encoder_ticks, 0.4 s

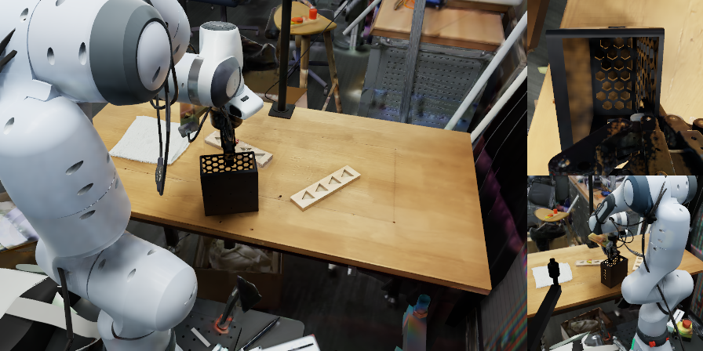R joints -9 -7 10 -142 0 136 66, 467 11 121, 1 0 -100, 91 41 0, 5. Camera -300 -320 805, 71 23 -66, 30 -95 1
1947,1968,2166,435,2053,3596,2803,5

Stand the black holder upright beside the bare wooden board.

1951,1920,2160,463,2065,3515,2798,0
